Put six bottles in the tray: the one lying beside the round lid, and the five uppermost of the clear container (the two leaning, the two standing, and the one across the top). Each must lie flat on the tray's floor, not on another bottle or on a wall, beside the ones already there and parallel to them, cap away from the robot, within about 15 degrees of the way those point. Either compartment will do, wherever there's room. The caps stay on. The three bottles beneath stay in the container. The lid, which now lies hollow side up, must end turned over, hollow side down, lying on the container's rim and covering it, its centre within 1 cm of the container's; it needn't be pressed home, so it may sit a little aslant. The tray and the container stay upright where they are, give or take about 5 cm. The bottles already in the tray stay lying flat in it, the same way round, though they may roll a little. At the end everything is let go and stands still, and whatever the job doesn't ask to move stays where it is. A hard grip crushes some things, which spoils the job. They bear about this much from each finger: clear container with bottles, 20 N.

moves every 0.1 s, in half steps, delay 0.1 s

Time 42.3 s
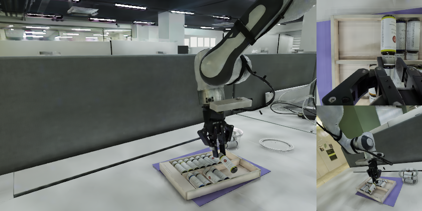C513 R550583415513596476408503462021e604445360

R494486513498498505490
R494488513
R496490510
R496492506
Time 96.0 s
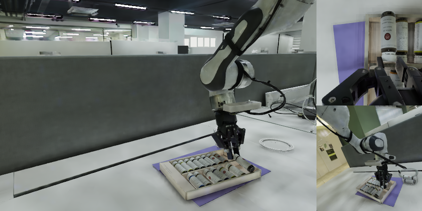C513 R565588421515592464408500461021e595451360

R499512498
R498510496
R498508496
R498506496
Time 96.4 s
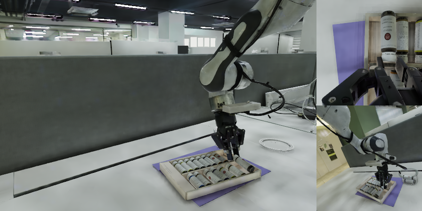C513 R565589421515592463408500461021e595452361

R498504496
hold
hold
hold
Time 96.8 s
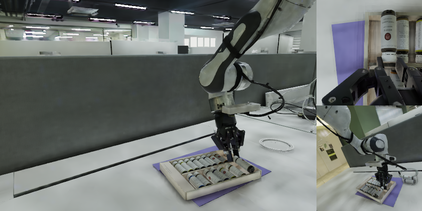C513 R565590420516591462408500462021e595453361

hold
hold
R501498502500500500514
R501498502500500500509
R501498502500500500509
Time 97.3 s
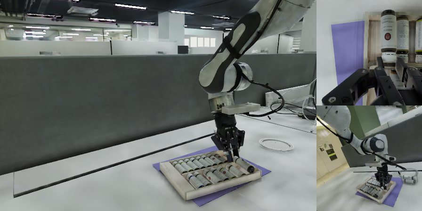C513 R565590420516591462408500462024e595453361

R502496504
R502496506
R502496506
R502496506
R502496506
R502496506
R502496506
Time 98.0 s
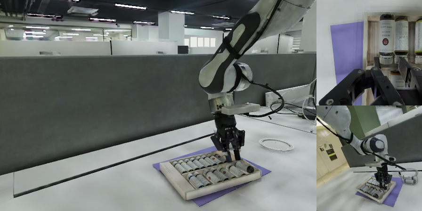C513 R565590420516591462408500462030e595453361

R500496504
R499482503
R501468502
R526460517504492505500
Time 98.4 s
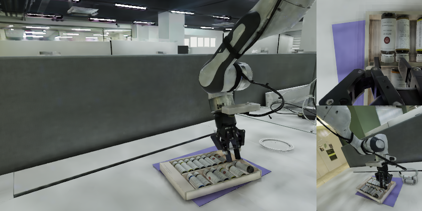C513 R565590421516591463407501462030e595452361

R553454530508488510500
R595466552515478516500
R628480567521472520500
R649494576526468522500
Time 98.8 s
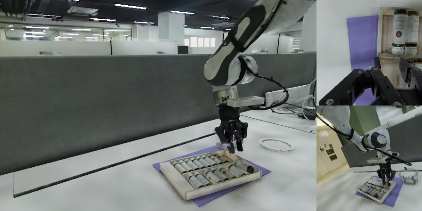C513 R571585428514594468409499458030e598449360

R656500575528466521500
R651502575530462520500
R644500573531462518500
R629498569530462516500
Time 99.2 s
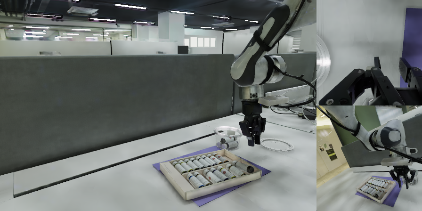C513 R594585442507598483416496446030e610446362

R619498564528464515500
R584498548522470511500
R557498533518474508500
R522502517513482506500
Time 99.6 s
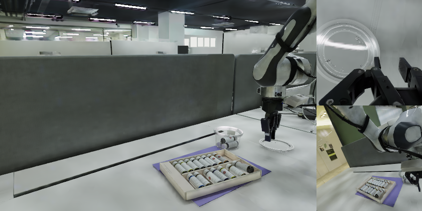C513 R614584453502600495424499435030e620446363

R500504504508486503500
R490506497505488502500
R490506496503490501500
R492506497503492501500
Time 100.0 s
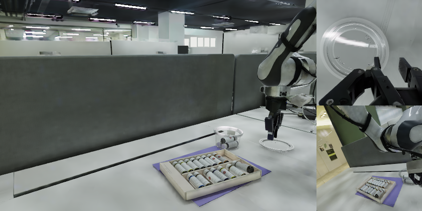C513 R616584455501600498427499432030e623446363

R496506495503492501500
R498506496503494501500
R501504497
hold
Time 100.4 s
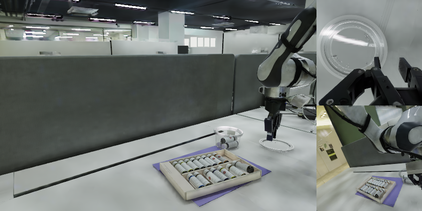C513 R615585454501600499429500430030e623446363

hold
hold
hold
hold
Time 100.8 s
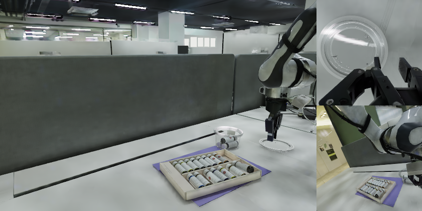C513 R615585454500600499429500429030e624446363

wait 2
R492498490500502500470
R481498480500506500469
R454496450500512500472
R430492423500520500482
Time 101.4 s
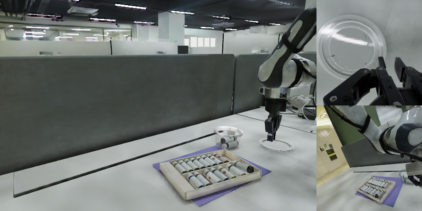C513 R614586453500600500429500429012e623445362

R405486394499526498492
R391478374499532498500
R385474361501534497500
R388472356501536497500
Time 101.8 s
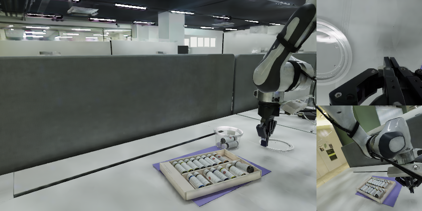C513 R600586441499600500423499436000e618440359

R394472355501538497500
R399472357499538498500
R410474368499538498500
R417476380501536497500
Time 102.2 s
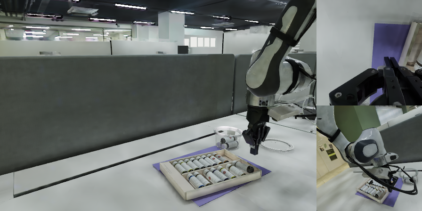C513 R581585421499600499415499448000e608433351

R442478409501530497500
R460480434501524497500
R483484464502518499500
R500486485502516499500
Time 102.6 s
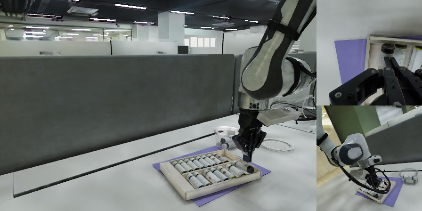C513 R570583407500600499410500456000e602429344

R507490495502512499500
R508492499500512500500
R504492498500510500500
R502492499500510500500
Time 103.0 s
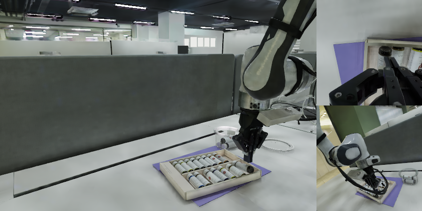C513 R570583406500600500409500459000e602428343

R501492497500506500500
R499494498
R498496496
hold
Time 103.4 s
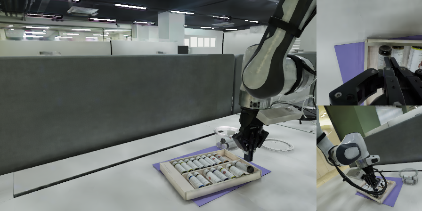C513 R570582406500600500408500462000e602427342

hold
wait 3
R500512500
R503524501
R501532502
